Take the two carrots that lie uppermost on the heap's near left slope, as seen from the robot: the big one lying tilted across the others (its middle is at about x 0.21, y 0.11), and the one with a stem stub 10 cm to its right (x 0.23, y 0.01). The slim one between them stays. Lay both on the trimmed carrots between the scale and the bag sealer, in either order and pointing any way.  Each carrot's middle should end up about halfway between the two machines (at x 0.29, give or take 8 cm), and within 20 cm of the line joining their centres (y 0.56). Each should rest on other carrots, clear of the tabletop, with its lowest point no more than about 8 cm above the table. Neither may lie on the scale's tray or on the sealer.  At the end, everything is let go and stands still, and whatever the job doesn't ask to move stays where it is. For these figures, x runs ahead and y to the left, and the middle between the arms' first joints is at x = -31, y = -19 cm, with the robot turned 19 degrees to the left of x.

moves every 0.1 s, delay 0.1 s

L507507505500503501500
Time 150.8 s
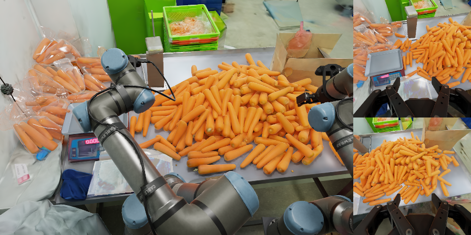C546 R626672433502587549600499498088 L450668441503586551600500495087

L514515510501506502500
L526529519501512503495
L533537524501516504495
L540544529501519505490
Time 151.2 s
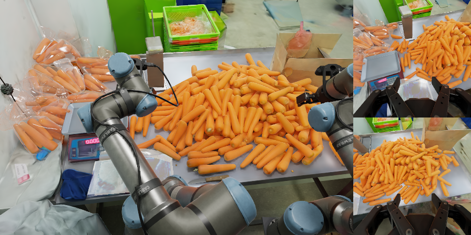C546 R626672433502587549600499498088 L456675445505586551599503485085

L542545529502519506495
L543546530502520505491
L543547530502520505495
L542547530501520505491
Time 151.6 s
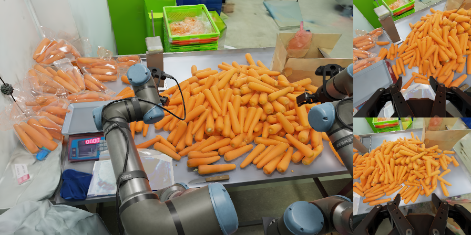C546 R626672433502587549600499498088 L471691456512585551592510462075

L542547530502519506495
L542546530501520506491
L543547530502520506500
L543547530501520505492
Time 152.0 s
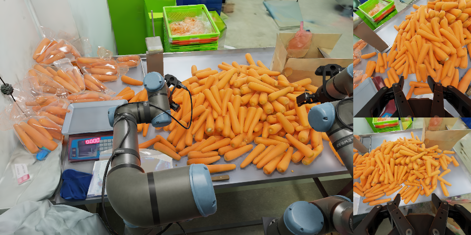C546 R626672433502587549600499498088 L486708468519585549578517440066

L543547530502519505500
L539544528501518505493
L537540526502517505500
L526529519501513504495
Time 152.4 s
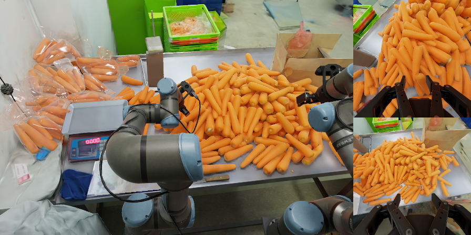C546 R626672433502587549600499498088 L501725479524586545561523424059

L519520513501509503500
L508508506500504501500
L504503503
hold
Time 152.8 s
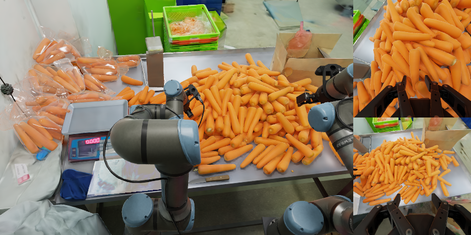C546 R626672433502587549600499498088 L508732483527586543551525418055

hold
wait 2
L503509505
L507519510
L512530515
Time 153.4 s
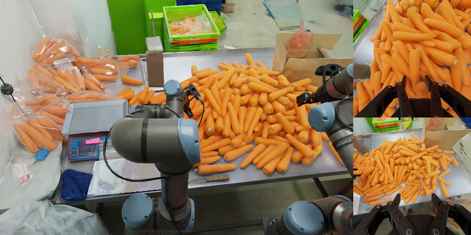C546 R626672433502587549600499498088 L508733484527586543551525418055

L513534517
L511531514
L509525512
L506517508
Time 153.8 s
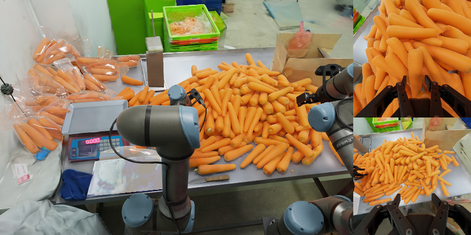C546 R626672433502587549600499498088 L512745489527586543552525418055

L505514507
L503507503501499500460
L502502502501499500460
L501498500500500500460
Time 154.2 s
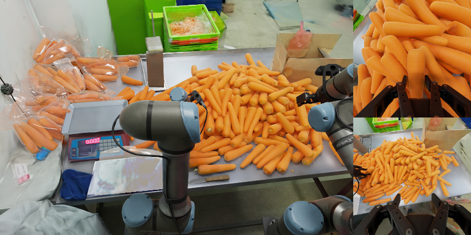C546 R626672433502587549600499498088 L513749492526586544552526419042

L500497500500500500460
L500497500500500500460
L500497500501500500460
hold
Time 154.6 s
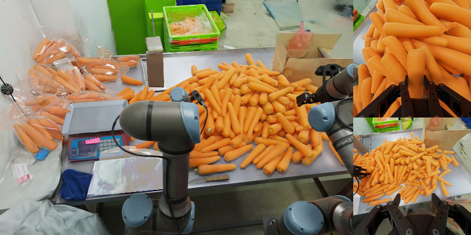C546 R626672433502587549600499498088 L513748492526586544552525418043

hold
hold
hold
L500492502
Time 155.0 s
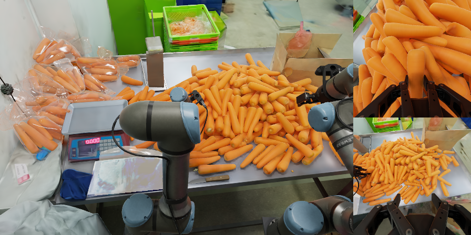C546 R626672433502587549600499498088 L513748492526586544552526418043

L499486505
L499482507
L499484506
L500485505
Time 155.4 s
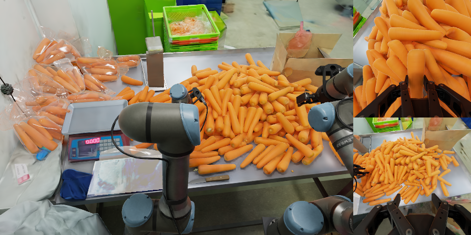C546 R626672433502587549600499498088 L513744493526586544552526418043

L499486505
L492481510498499500490
L485475515497497500490
L466476524494493500490
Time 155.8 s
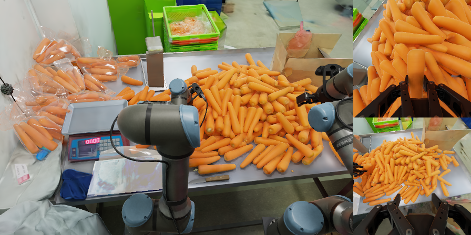C546 R626672433502587549600499498088 L512738496526586543552525418043

L452483528491489500490
L440489533489487501490
L440491533488487501490
L440496534489489501490
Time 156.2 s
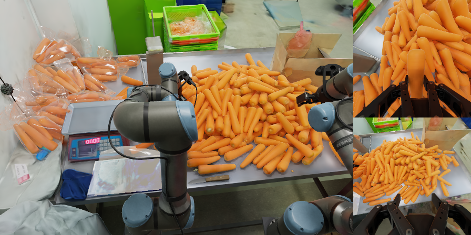C546 R626672433502587549600499498088 L494731506521591536563516424043

L440501535489489500490
L441508536491490500490
L441510538491490500490
L443514537489488501490
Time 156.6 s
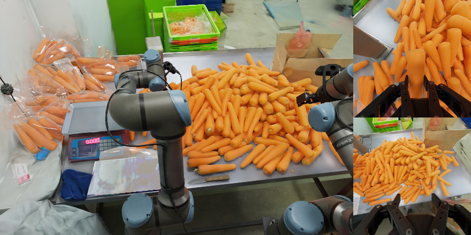C546 R626672433502587549600499498088 L470732520516595526574506433043

L443515538485485501490
L445519537484484501490
L444520538485484500490
L446522537486485501490
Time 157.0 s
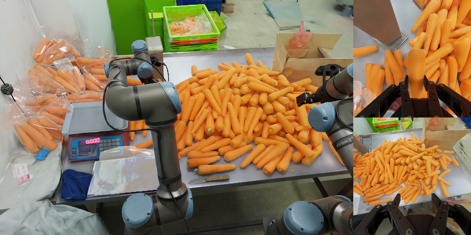C546 R626672433502587549600499498088 L451736532512599512584497445043

L445522538486485501490
L450522535488487501490
L454522533489489500490
L468517523492492500490
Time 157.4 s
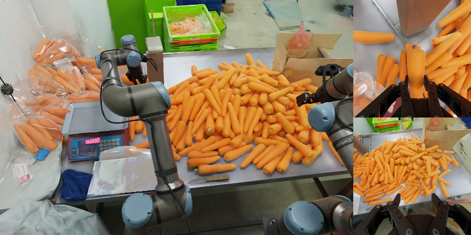C546 R626672433502587549600499498088 L432743545510599498592490463043

L477513516494495500490
L490507505497497500490
L495504502
L500502499
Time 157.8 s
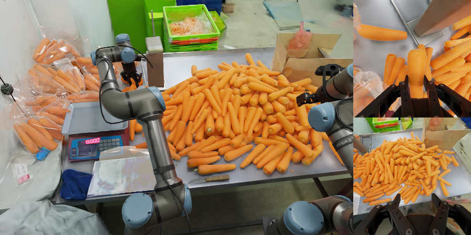C546 R626672433502587549600499498088 L424747551511599492594487469043

hold
hold
hold
hold
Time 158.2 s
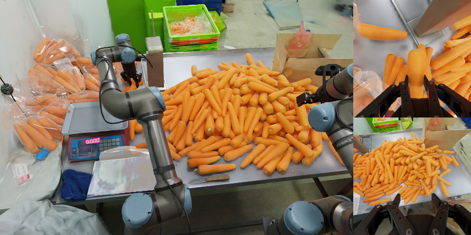C546 R626672433502587549600499498088 L424747551511599492594487469043

L500512499
L500522499
L500527499500500501490
L499522500
L499517499
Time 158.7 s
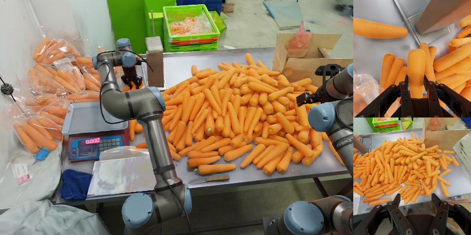C546 R626672433502587549600499498088 L424756550510599492595488470043

L501513500
L501507500500500500514
L501503500500500500514
L501501499500500500514
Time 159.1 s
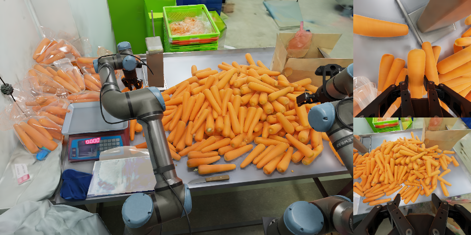C546 R626672433502587549600499498088 L424759550510599492595488470044

L501501500500500500510
hold
L501498501
hold
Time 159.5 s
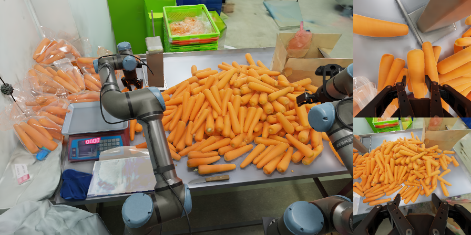C546 R626672433502587549600499498088 L424759550510599492595488470056

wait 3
L499489500
L499477500
L507464492501499499500
L516458484502498498500
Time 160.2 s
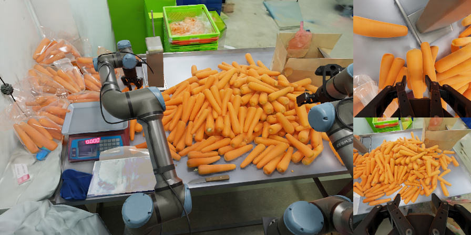C546 R626672433502587549600499498088 L425754550510599492595488470056

L532462468502497496500
L542469461502496495500
L548474454502495494500
L547473455503495494500
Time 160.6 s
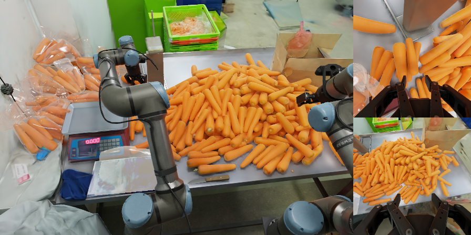C546 R626672433502587549600499498088 L439741536516599495595483474056

L548475454503495494500
L549476454503495494500
L550480455502495495500
L551483455502496495500
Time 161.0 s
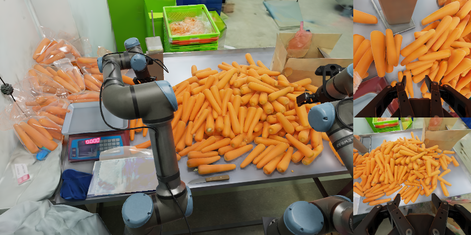C546 R626672433502587549600499498088 L455734522523597499595477479056

L553488455502496495500
L554491455502496495500
L554494456502495494500
L555495457503495494500
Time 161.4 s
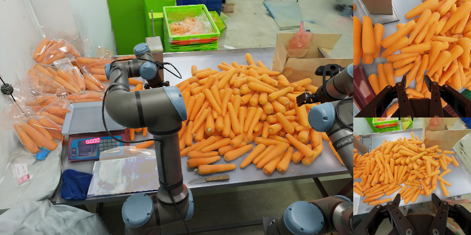C546 R626672433502587549600499498088 L474730505529596502595472484056

L555497457503494493500
L556499458503494493500
L556502458502494493500
L556503458503495493500
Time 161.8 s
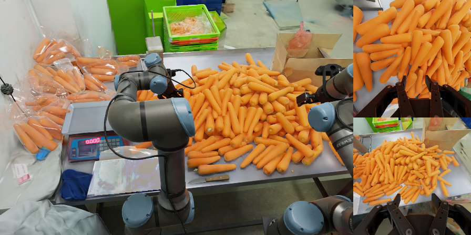C546 R626672433502587549600499498088 L497729488538592509592463490056

L556504458503495493500
L556504459503495493500
L553505462502495494500
L549506465502495495500
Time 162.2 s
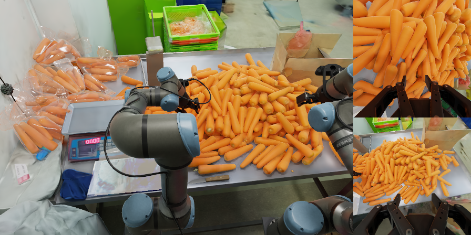C546 R626672433502587549600499498088 L516731474544589514590456494056

L535505475501497497500
L523503483501498498500
L509500493
L504500497
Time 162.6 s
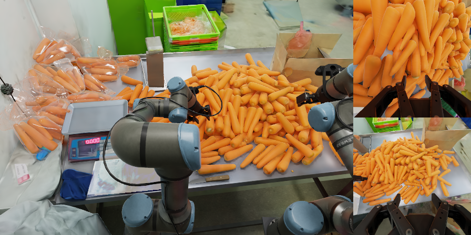C546 R626672433502587549600499498088 L528733466547587517588453497056

hold
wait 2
L506508502
L511517504500500499500
L517529506
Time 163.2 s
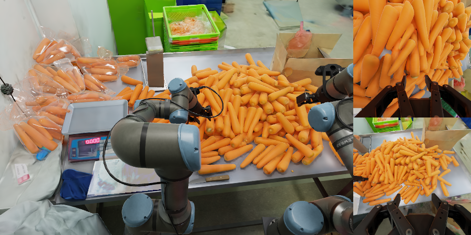C546 R626672433502587549600499498088 L529734466547587518588453497056

L519533507499501499500
L517530505
L513523504
L509516503
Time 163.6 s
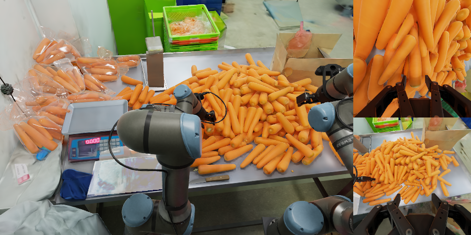C546 R626672433502587549600499498088 L536744468548586517588452496056

L507514502
L503507501500500500460
L501502500500500500460
L500499500500500500460
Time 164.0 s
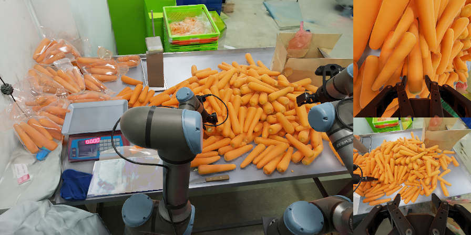C546 R626672433502587549600499498088 L538748469548586517588452496039

L500497500500500500462
L500498500500500500462
L500498501500500500461
hold
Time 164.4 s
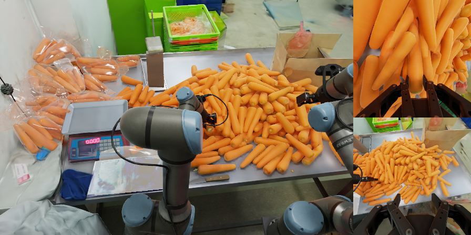C546 R626672433502587549600499498088 L538748469548586516588452497039

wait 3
L499497490
L498495480
L497493469
L497492466
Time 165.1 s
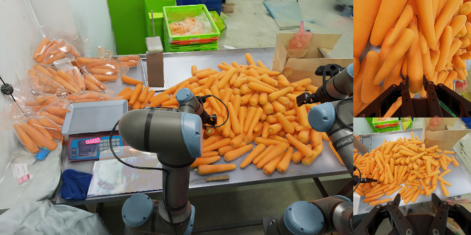C546 R626672433502587549600499498088 L538747465548586517588452496039

L496483469
L495475473
L489461488
L484452499
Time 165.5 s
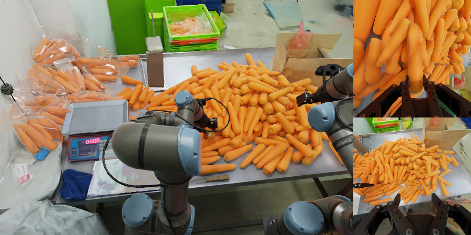C546 R626672433502587549600499498088 L536740454548586516588452497039

L467460519501503501490
L454475528502506502490
L442492537503508503490
L442497537503509503490
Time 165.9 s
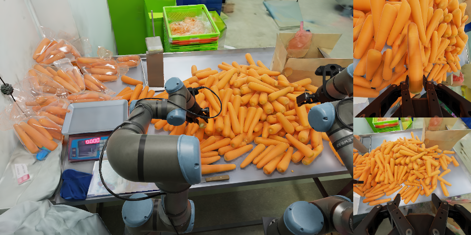C546 R626672433502587549600499498088 L521727462547587515588454490039

L440502538502509504490
L440501538502508504490
L440501538502508503490
L440501538502508503490
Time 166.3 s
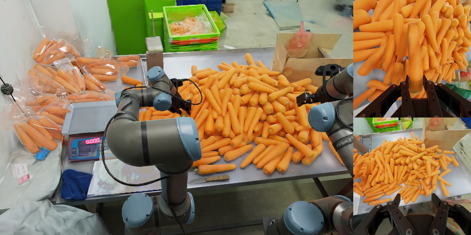C546 R626672433502587549600499498088 L499727476545589513588458479039

L440502538502508503490
L440503538502508503490
L441504539502508503490
L441505539502509503490
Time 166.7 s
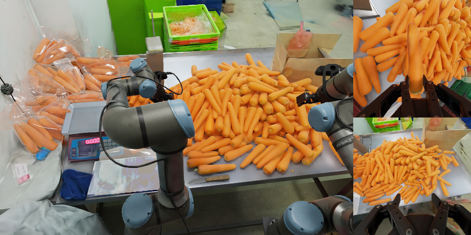C546 R626672433502587549600499498088 L477728490543590511587462469039

L442506540501508503490
L442508540501508503490
L444510541502508503490
L444511541502508503490
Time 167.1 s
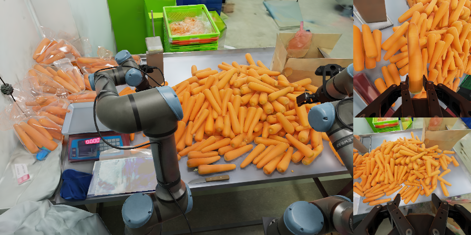C546 R626672433502587549600499498088 L458729503540591508585466460039

L444512542502508503490
L444513542502508504490
L446515542502509503490
L447516543502509503490
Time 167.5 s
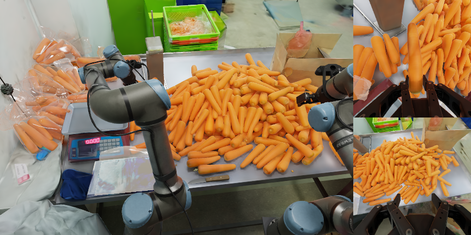C546 R626672433502587549600499498088 L436734520537593507581472449039

L447518544502509503490
L447519544502509504490
L448520544502509503490
L449521544502508503490
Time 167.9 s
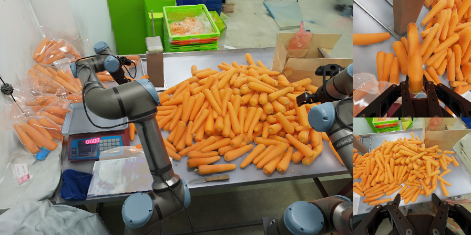C546 R626672433502587549600499498088 L419739534534594506576476440039

L454521540501507503490
L458520537501507503490
L471515526501505502490
L480512517501503501490
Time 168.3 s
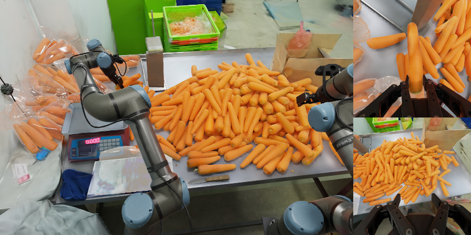C546 R626672433502587549600499498088 L401747550530595505571481432039

L491506506
L495503502
L499501499
hold
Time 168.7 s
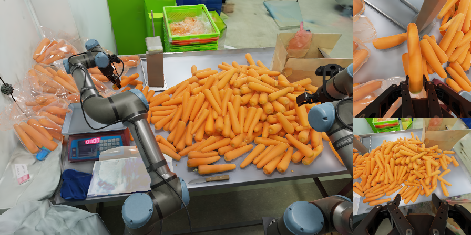C546 R626672433502587549600499498088 L399748552530595505570481431039

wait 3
L499511499
L499521498
L499525498
L499520499
L499515500
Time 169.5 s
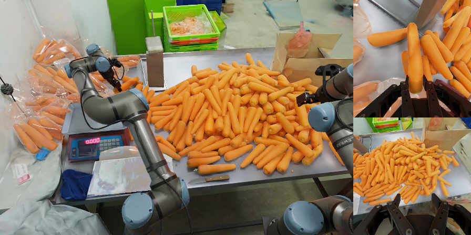C546 R626672433502587549600499498088 L399755552530595505570481431039

L499513500
L500507500500500500517
L500504500500500500517
L500502499499500500517
